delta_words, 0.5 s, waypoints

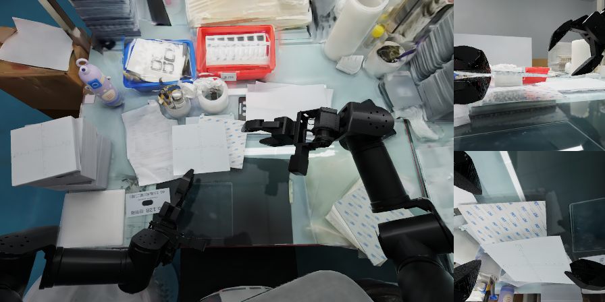R 60 756 282, -71 69 15, -67 -73 14, 92. L -127 768 164, 37 8 92, -3 100 -8, 3. Camera 849, -2 96 29, 100 2 0

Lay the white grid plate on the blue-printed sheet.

R right 0 tipaway 0 open 1 L right 34 down 39 away 11 tipnear 10 tipleft 4 close 3
